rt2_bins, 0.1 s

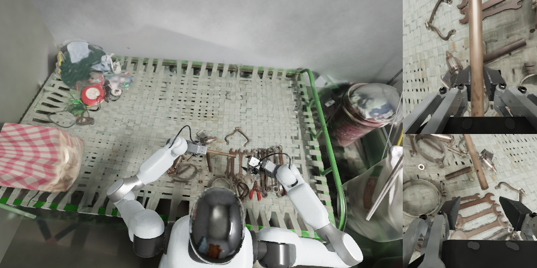R 472 -181 224, 47 56 -69, 88 -37 30, 62. L 560 62 157, 37 -45 -81, -88 10 -46, 20. Camera -91 39 1403, 52 3 -85, 10 -99 2

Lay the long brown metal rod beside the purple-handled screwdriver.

0 135 135 125 124 127 137 114 125 112 128 128 124 126 255
